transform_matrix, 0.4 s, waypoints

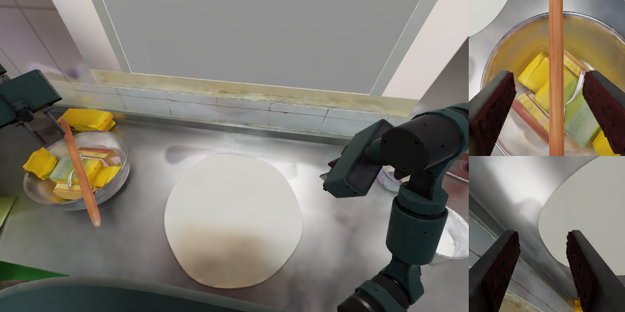R 503 -150 216, 38 21 -90, -85 47 -25, 30. L 477 563 236, -23 -42 -88, -72 68 -14, 43. Base. Head 10 50. Camera 158 11 648, 63 12 -77, 18 -98 -1
right matrix: -0.370 -0.846 0.383 0.503 -0.855 0.471 0.215 -0.150 -0.362 -0.248 -0.898 0.216; gripper: 0.030
left matrix: -0.655 -0.719 -0.231 0.477 -0.599 0.681 -0.422 0.563 0.461 -0.138 -0.877 0.236; gripper: 0.043
base: 0.000 0.000 0.000
head: 0.176 0.872

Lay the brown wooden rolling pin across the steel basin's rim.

done
